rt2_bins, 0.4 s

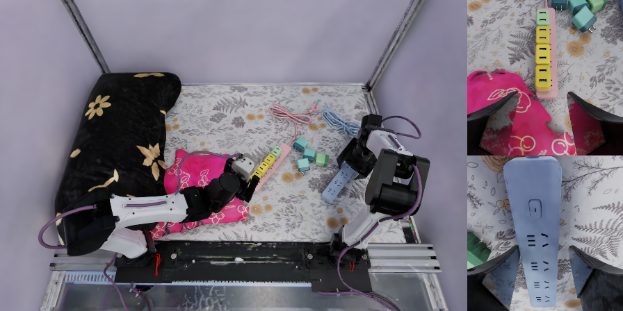R 300 -397 32, 18 -16 -97, -67 -74 0, 61. L 220 -22 137, 73 -57 -38, -62 -79 -1, 61. Camera -181 3 952, 51 2 -86, 1 -100 -2

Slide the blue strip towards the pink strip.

0 128 128 124 128 128 128 73 128 128 128 128 128 128 73
